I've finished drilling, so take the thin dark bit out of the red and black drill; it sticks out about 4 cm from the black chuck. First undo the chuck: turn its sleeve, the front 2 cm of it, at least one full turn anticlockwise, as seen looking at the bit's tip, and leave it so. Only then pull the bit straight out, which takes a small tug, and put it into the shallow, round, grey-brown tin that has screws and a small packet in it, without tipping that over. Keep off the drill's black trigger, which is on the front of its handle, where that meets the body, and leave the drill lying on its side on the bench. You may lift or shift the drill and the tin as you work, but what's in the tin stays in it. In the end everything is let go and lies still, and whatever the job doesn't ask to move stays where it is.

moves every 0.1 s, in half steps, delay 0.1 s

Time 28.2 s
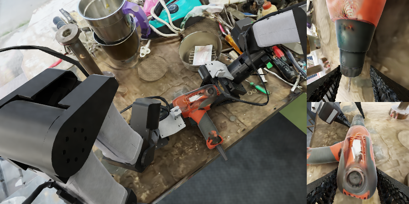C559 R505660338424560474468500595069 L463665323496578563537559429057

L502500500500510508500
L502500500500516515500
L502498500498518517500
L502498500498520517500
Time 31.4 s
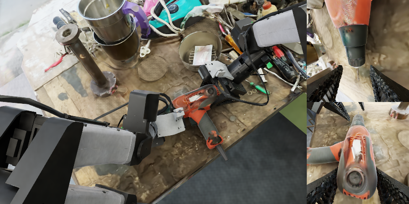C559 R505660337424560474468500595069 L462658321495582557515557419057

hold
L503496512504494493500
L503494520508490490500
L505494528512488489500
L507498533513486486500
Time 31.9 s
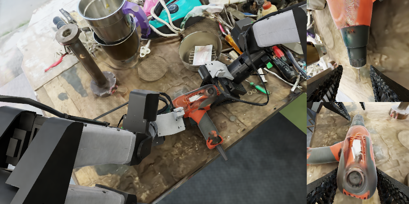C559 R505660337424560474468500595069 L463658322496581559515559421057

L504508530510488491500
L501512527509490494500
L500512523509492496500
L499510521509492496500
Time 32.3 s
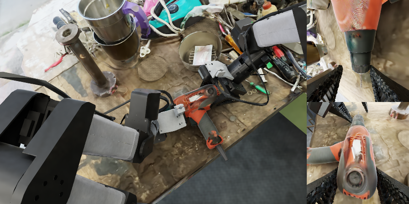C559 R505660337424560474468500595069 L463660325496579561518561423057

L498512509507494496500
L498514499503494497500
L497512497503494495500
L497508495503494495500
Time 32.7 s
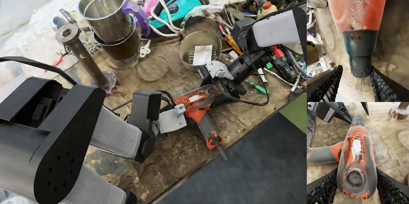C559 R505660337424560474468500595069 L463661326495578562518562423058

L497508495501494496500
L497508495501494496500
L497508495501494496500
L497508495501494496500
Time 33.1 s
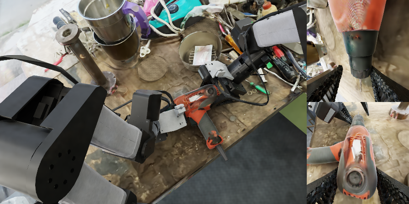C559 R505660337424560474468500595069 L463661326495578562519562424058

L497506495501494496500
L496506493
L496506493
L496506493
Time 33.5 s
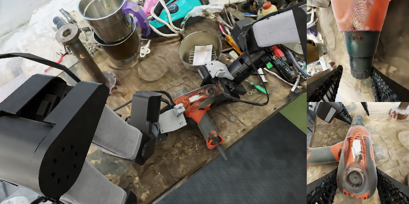C559 R505660337424560474468500595069 L463661326496577564521563425058

L496506493
L498506492
L499506494
L499506494
L499504494
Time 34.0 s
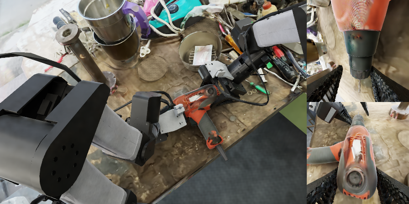C559 R505660337424560474468500595069 L463662326496577564522563425058

L499502496
L499502496
hold
hold
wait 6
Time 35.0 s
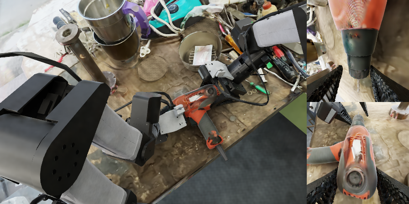C559 R505660337424560474468500595069 L463662325495578563522562425058

hold
hold
hold
hold
L500502502502500501467
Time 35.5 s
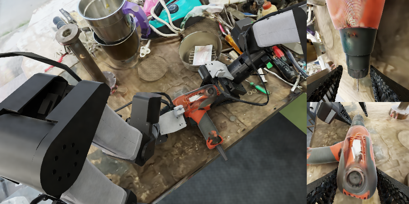C559 R505660337424560474468500595069 L463662325495578562522562424058

L498506500502500500467
L496512493496500501481
L495516487493498504487
L500518485485502500487
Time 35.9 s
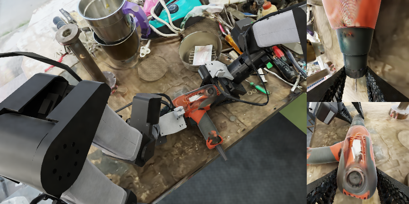C559 R505660338424560474468500595069 L463663324496579562522561424038

L504520484479502497487
L502526467456502491490
L504530450436502485490
L507530432414504479490
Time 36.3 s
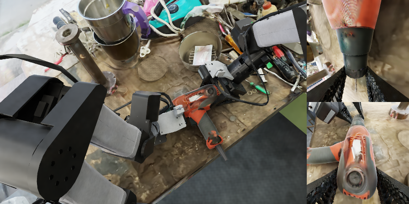C559 R505660338424560474468500595069 L463663324497582557523556420038

L510528417398504475490
L513518416389504469490
L517506413383504464490
L516496419383504462490
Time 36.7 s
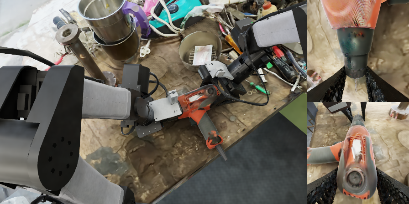C559 R505660338424560474468500595069 L463663323508597524527521406038

L517484423385502462490
L518476427385500462490
L520466433387500461490
L519460437387498461490
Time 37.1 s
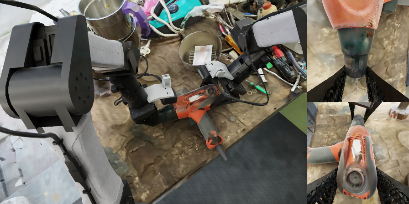C559 R505660338424560474468500595069 L464662322520596484527478406038

L519452444387498461490
L517456454394498465490
L513458462404498471490
L509480479435496482490
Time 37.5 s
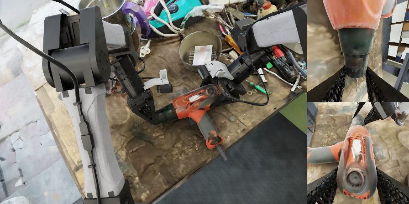C559 R505660338424560474468500595069 L464661321534572440519432429038

L505502497465496491490
L505502497480496495490
L507502496487496497490
L507502496489496499490
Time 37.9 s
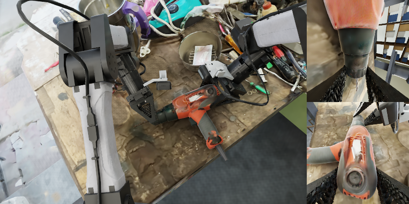C559 R505660338424560474468500595069 L464661321537560429515421441038

L507502496489496499490
L505502497489496499490
L505502497489496499490
L505502497491496498490
L505502497494496500490
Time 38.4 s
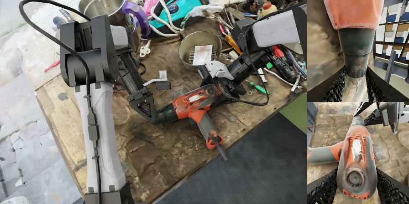C559 R505660338424560474468500595069 L464661321537559428515420442038

L505502497496496499490
L505502497496496499490
L505502497496496499490
L505502497
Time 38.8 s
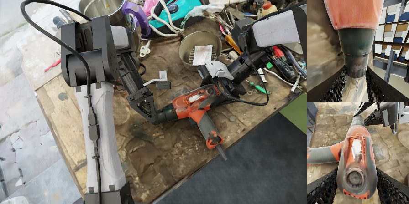C559 R505660338424560474468500595069 L464661321538558427515419443038

L505502497
L505502497
L505502497496494501521
L505502497496492501521
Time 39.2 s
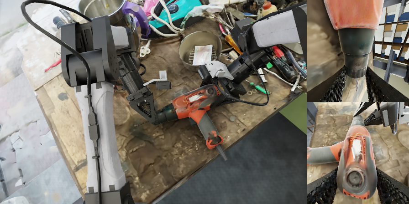C559 R505660338424560474468500595069 L464661321538557427515419444040

L503498495498494500516
L497490495
L492490500508506498500
L487488505510508499500
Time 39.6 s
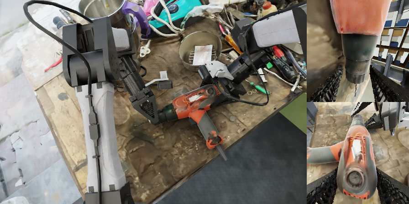C559 R505660338424560474468500595069 L466661321542555428520417448057

L476494519526510506500
L468500529540510512500
L461500549572508525500
L454500572603508538500
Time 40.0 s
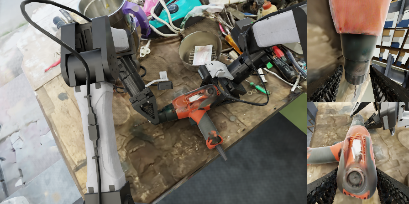C559 R505660338424560474468500595069 L466662320542558431521419445057

L454488580623508545500
L463476588629508545500
L471470580625506544500
L480468573621506543500
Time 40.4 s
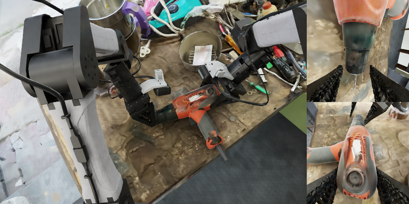C559 R505660338424560474468500595069 L463661321530589465532456416057

L482472560603506538500
L481470556591504532500
L487480555568504524500
L494490547550506518500
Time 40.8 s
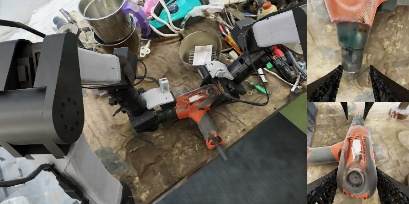C559 R505660337424560474468500595069 L463661320518598500534494406057

L496494542534506512500
L497496536523506511500
L495496528517506510500
L494502516511506512500
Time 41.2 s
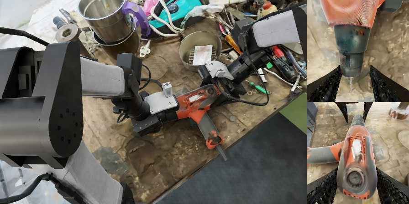C559 R505660337424560474468500595069 L464663320516598507534502406057

L492500517511506512500
L488496519513506511500
L488492518513506511500
L488492518513506511500
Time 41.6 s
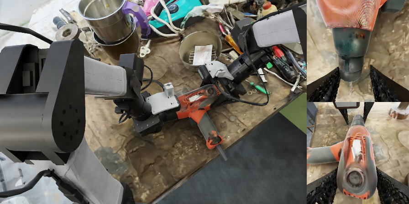C559 R505660337424560474468500595069 L465664321516598507534502406057

L488492518513506511500
L488492518513506511500
L488492519513506509500
L492490518512506507500
L494488516509504504500
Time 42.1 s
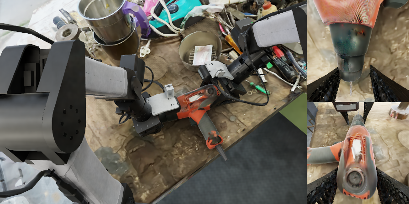C559 R505660337424560474468500595069 L464665321513599508533503406057

L497488513509504502500
L501490510506504500500
L501492506
L500496502
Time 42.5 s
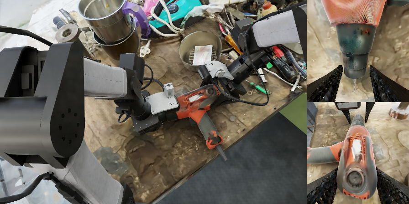C559 R505660337424560474468500595069 L463664322511599511531507405057

hold
hold
hold
L509500502498498499467
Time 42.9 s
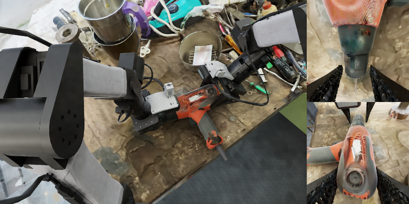C559 R505660337424560474468500595069 L463663323511599512530508405057

L515500502498496499467
L513500501498498499482
L510500499498500499487
L510502491488500495487
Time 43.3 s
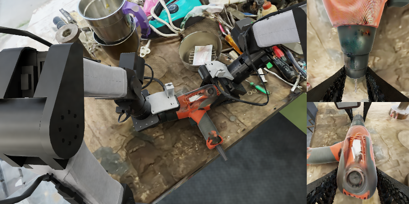C559 R505660337424560474468500595069 L463663323511599512530508405039

L512504482477500491487
L513502472461500485490
L516500459445502479490
L518492450427502471490
L520484443415502466490
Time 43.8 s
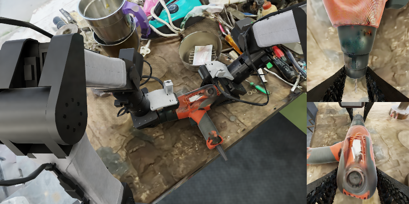C559 R505660337424560474468500595069 L463663322514599500530496405039

L522476441403500461490
L524466440396500459490
L523460445394498459490
L522454451393498460490
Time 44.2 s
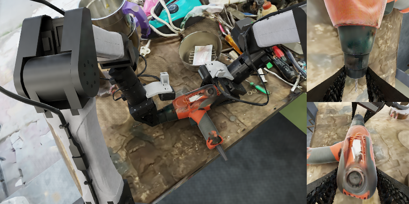C559 R505660337424560474468500595069 L464662321526590464527457414039

L518458458402498463490
L514462465411496469490
L510482483441494478490
L508502498467494486490
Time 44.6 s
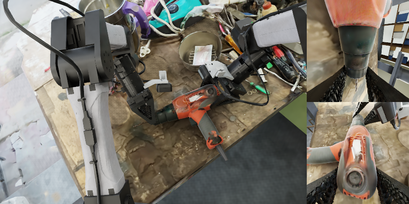C559 R505660337424560474468500595069 L464661321535566434520425436039

L508502498481494490490
L510502498486494493490
L510502498488494495490
L508502498488494495490
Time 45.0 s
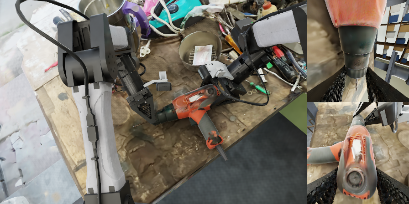C559 R505660337424560474468500595069 L464661321537561429518421441039

L508502498488494495490
L508502498488494495490
L508502498490494494490
L508502498493494496490
L508502498495494497490
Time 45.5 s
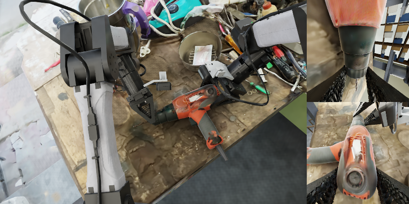C559 R505660337424560474468500595069 L464661321537558427517419444039

L508502498497494497490
L508502498497494497490
L508502498497494497490
L508502498498494499490
L508502498500494498521
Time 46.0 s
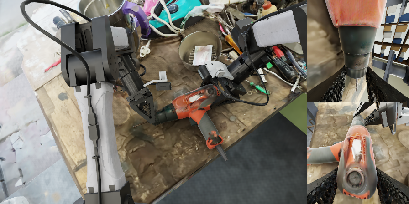C559 R505660337424560474468500595069 L464661321537557427517418445039

L508502498500496498521
L505498497498498499515
L490492486497506505500
L482490488498510509500
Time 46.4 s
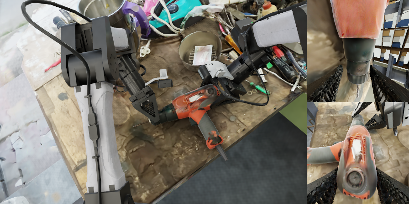C559 R505660337424560474468500595069 L467662322545556430517418445057

L477490491501512510500
L468494502515512517500
L460500514528512522500
L453500533560510534500
L444502556588508545500
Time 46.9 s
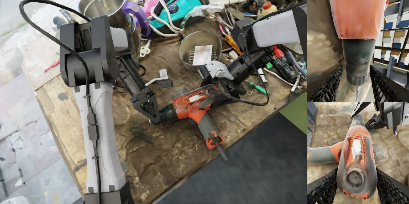C559 R505660337424560474468500595069 L468662322546557432517419444057

L446492563607508553500
L453480574613506555500
L459476564610502552500
L466474560608500551500
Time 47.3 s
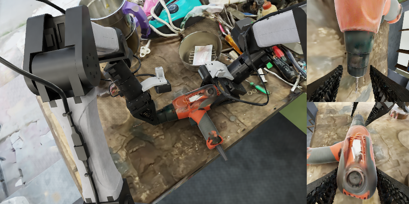C559 R505660337424560474468500595069 L465661323535586464529453416057

L471480549592500546500
L473480546581500541500
L477490545560500532500
L480498536544498526500
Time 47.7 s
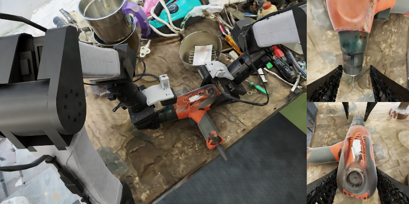C559 R505660337424560474468500595069 L465660321524597496531488406057

L482502536530498521500
L482500527520498520500
L481498523515500519500
L479504514509500518500
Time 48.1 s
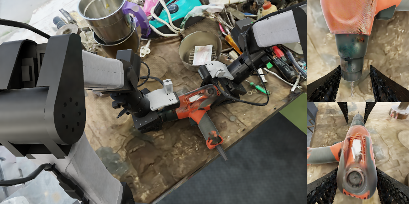C559 R505660337424560474468500595069 L466663321522597502531495405057

L478504512509500518500
L476502512509500518500
L477498516511500520500
L477498516511500520500
